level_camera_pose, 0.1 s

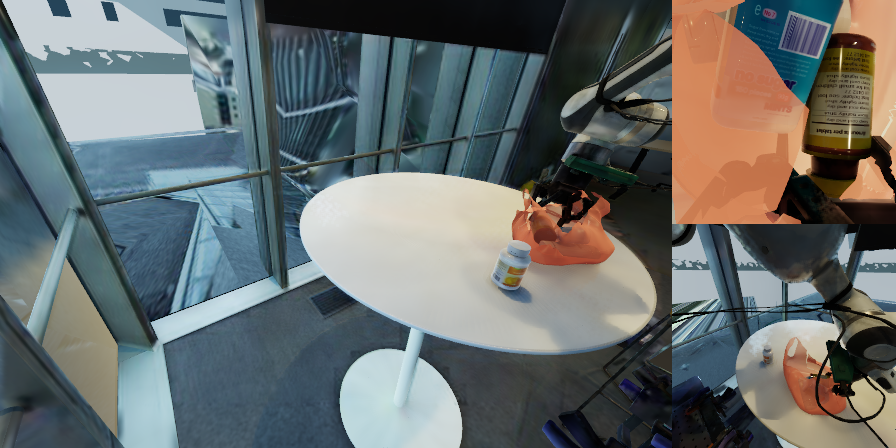R 595 359 665, -30 93 -19, -89 -21 41, 61. Camera 392, 1 49 87, 100 -2 0
R649590416470593481411479541061

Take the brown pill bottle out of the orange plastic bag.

R647591416469593481412480543062
